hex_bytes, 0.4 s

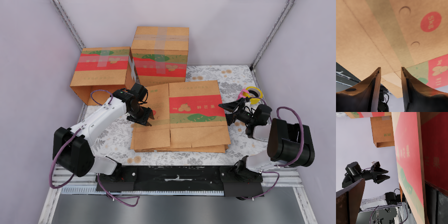R 257 719 411, -74 15 66, 11 99 -11, 87. L -108 719 351, 14 98 13, 35 -17 92, 30. Camera 855, -2 87 49, 100 2 0

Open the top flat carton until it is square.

800800800800800800000AB98517AB8B28495B2A85
